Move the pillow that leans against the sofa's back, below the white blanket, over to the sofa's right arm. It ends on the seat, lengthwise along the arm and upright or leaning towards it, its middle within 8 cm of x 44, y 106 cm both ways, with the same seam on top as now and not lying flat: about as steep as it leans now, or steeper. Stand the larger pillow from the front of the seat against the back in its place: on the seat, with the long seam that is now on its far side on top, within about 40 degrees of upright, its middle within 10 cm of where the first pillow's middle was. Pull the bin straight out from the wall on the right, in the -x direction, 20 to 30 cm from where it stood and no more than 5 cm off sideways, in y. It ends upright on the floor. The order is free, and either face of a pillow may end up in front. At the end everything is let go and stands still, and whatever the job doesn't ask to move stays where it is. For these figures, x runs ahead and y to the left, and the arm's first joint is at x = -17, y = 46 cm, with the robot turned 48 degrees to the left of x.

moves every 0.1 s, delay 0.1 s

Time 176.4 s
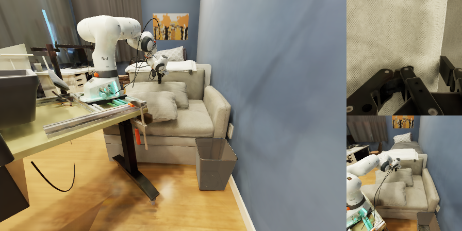C523 R456576660475584548488448585041e438476527

R497501502
R497501502
R498501501
hold
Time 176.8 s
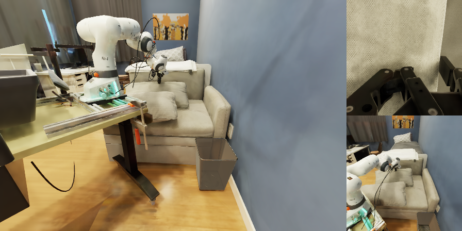C523 R455576661476585547489450586041e437477527

hold
R502500499
hold
hold
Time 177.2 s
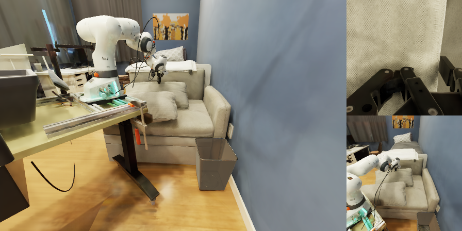C523 R455577661476585546489450586041e436477527

hold
hold
R500500500500499500460
R500500500500499500460
R501499500500499500463
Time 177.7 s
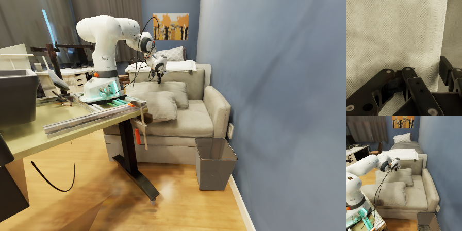C523 R455577661476585546489450586033e436477527

R501499500501500500473
R501501499500500500482
R500502498500500500489
R500502498500500500489
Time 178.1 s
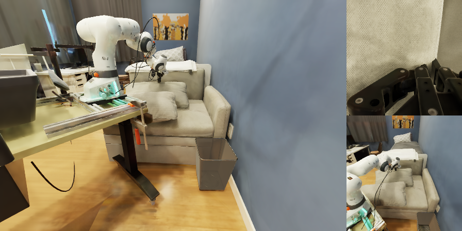C523 R455576661476585547489450586011e436477527

R500502498500500500489
R500502498
R500502498
R500502498
R500502498
R500502498
R500502498
R500502498
R500502498
R500502498
R500502498
R500502498
R500502498
R500502498
R500502498
R500502498
R500502498
R500502498
R501484498
R502467499
R506450499
R510433500500501500490
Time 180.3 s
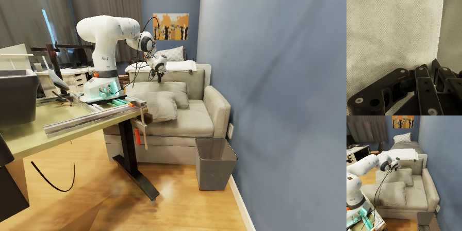C523 R455576660476585547489450586011e437475527

R522417502500505500490
R532405503501508500490
R543399503501512500488
R549397501501515501486
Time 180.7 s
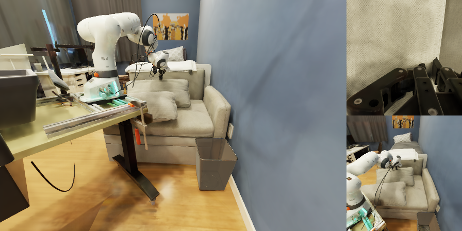C523 R461568658478586546490451587015e440467526

R551400498501517501485
R550402496501518502483
R549408493501520503483
R548412490501520504483
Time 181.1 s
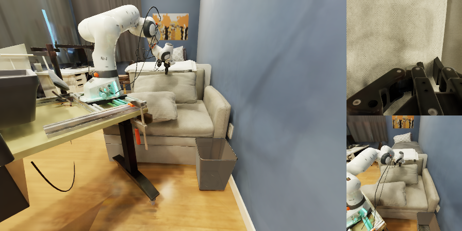C523 R481550655488586549503451587018e444455522

R549418486501522504490
R551423483502522504490
R553429479502523503490
R555432477503524503490
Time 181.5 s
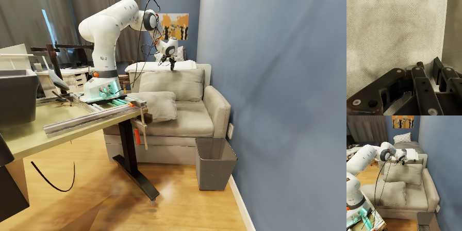C523 R500540648497587549521452585018e447447518

R557434476504525502490
R558434477505525501490
R558433478506526501490
R558433480506526500490
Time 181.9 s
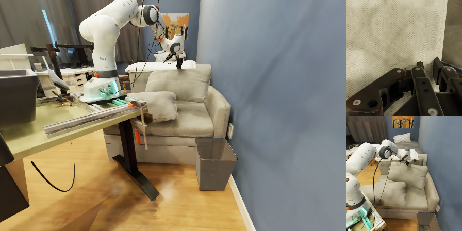C523 R520535635508588547540454579018e450442514

R556435481507526500490
R555437481507526500490
R552441481507526500490
R551445480507527500490
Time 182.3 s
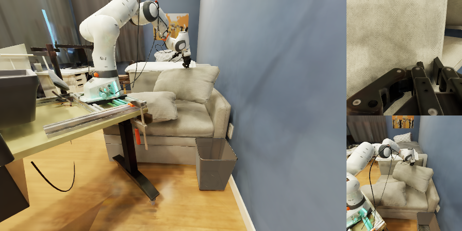C523 R540532622520588542558454568018e452440512

R549450480508528499490
R547454480508528499490
R546458481508529498490
R545462483508529498490
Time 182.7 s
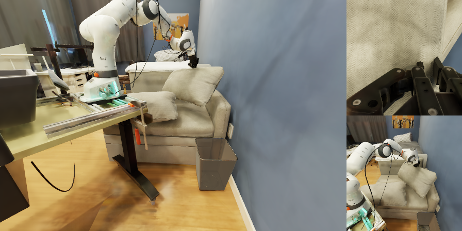C523 R557532607531589535574455550018e453440511

R544467486508528497490
R543471489508527496490
R538478494508525495490
R535484498508523495490
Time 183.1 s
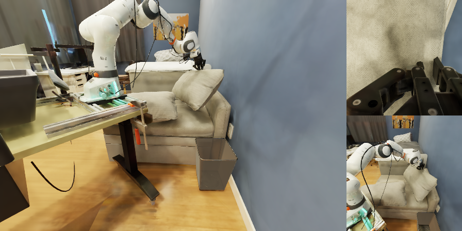C523 R570536591539589524585455527018e455442511

R529491505508520495490
R525497510508517494490
R522500517508514494490
R520502521508511494490
